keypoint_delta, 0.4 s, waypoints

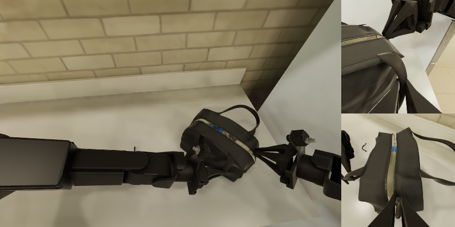R 246 403 184, -64 51 58, 66 -4 75, 8. L 138 430 142, 96 27 6, 9 -12 -99, 9. Base. Camera 569, 0 78 63, 100 0 0

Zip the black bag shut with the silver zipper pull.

R516539488498483513489483503 L494494509500500517500497500 B500500499
